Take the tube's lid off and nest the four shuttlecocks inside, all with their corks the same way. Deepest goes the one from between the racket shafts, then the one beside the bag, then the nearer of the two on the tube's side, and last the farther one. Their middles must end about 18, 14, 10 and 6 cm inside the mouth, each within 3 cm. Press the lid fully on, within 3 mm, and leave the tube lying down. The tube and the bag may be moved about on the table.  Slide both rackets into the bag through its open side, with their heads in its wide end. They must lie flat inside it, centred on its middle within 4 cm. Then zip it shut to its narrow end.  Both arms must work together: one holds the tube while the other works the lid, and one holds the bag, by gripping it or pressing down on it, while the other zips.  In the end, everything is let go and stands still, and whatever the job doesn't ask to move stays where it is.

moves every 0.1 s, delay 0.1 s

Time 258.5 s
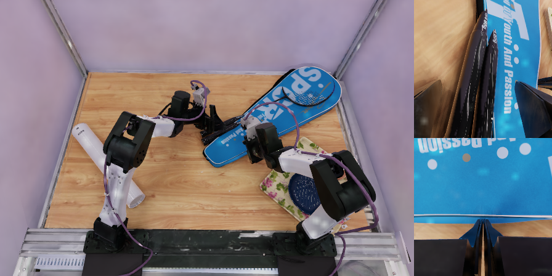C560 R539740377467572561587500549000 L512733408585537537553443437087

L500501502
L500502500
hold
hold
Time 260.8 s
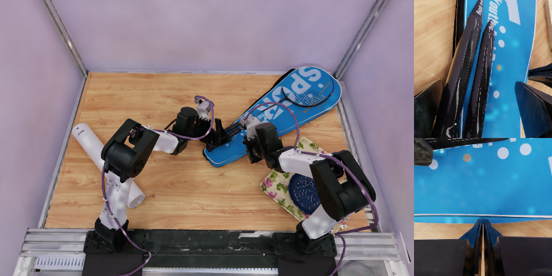C560 R539740377466572561587500549000 L516735394580539545560446441087

L504494496500495498500
L504494497500495498500
L504494496501495498500
L505494494501495498500
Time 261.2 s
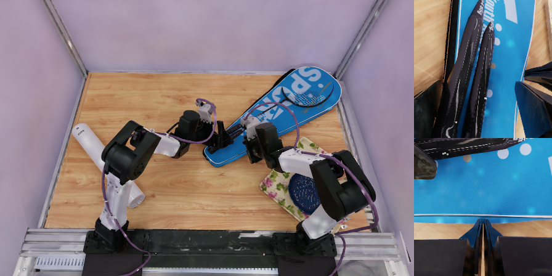C560 R539740377466572561587500549000 L518735392579540547562446443087

L505493494501495498500
L505493494501495498500
L503493497501496498500
L502494499501497498500
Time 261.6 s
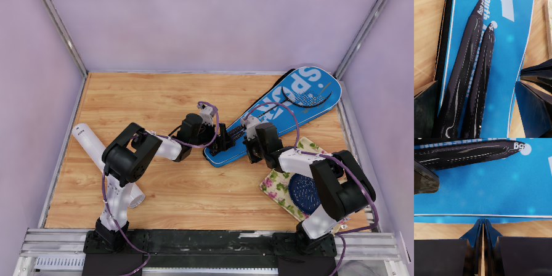C560 R539740377466572561587500549000 L519735390577540550564446444087

L501494500500497497500
L501495500500498497500
L501495500501498497500
L501495500
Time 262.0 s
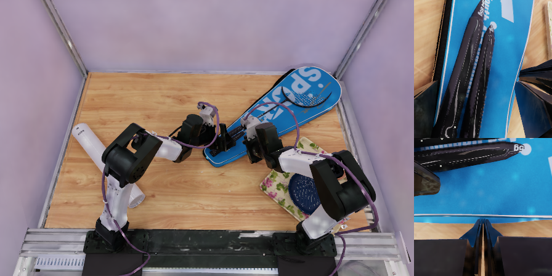C560 R539740377466572561587500549000 L519734390577540550564446445087

L501495500
L500495501
L500496502
L500496502
